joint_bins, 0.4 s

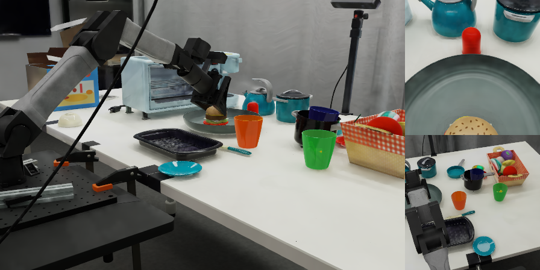R joints 8 142 118 -11 0 0, 645 86 58, 82 11 -57, 13 -99 0, 59. Camera -220 -892 328, 62 74 -26, 77 -64 0

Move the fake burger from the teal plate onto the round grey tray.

128 127 128 131 127 127 81
